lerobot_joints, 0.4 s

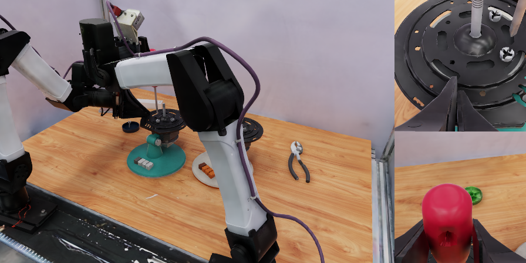R joints 67 114 96 18 83 0, 337 66 320, 96 -27 -1, -27 -96 -1, 28. L joints -6 94 38 41 61 15, 360 122 146, 38 -92 -13, -92 -38 -2, 0. Camera -369 -308 585, 81 28 -52, 33 -94 1
{"right_j1.pos": 67.4, "right_j2.pos": 113.6, "right_j3.pos": 96.3, "right_j4.pos": 17.5, "right_j5.pos": 83.3, "right_j6.pos": 0.1, "right_grip.pos": 33, "left_j1.pos": -6.1, "left_j2.pos": 94.1, "left_j3.pos": 37.9, "left_j4.pos": 41.5, "left_j5.pos": 60.7, "left_j6.pos": 14.6, "left_grip.pos": 0}

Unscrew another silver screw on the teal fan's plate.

{"right_j1.pos": 67.4, "right_j2.pos": 114.6, "right_j3.pos": 96.2, "right_j4.pos": 17.8, "right_j5.pos": 83.3, "right_j6.pos": 0.1, "right_grip.pos": 0, "left_j1.pos": -6.1, "left_j2.pos": 94.1, "left_j3.pos": 37.9, "left_j4.pos": 41.5, "left_j5.pos": 60.7, "left_j6.pos": 14.6, "left_grip.pos": 0}
